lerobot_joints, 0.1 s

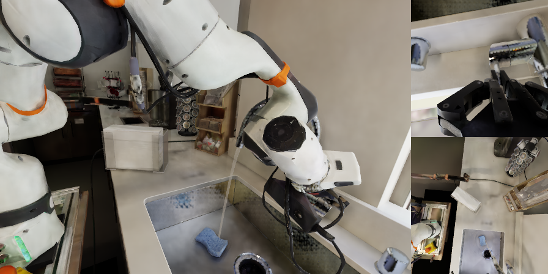R joints -55 43 39 -100 63 177 -89, 731 -303 116, 76 6 -65, 6 99 16, 12. Camera 207 -533 422, 45 84 -31, 89 -46 6
{"j1.pos": -54.8, "j2.pos": 42.5, "j3.pos": 39.1, "j4.pos": -100.0, "j5.pos": 63.2, "j6.pos": 176.7, "j7.pos": -89.2, "grip.pos": 14}

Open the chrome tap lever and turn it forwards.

{"j1.pos": -56.3, "j2.pos": 42.8, "j3.pos": 43.6, "j4.pos": -101.7, "j5.pos": 66.1, "j6.pos": 182.9, "j7.pos": -93.7, "grip.pos": 0}
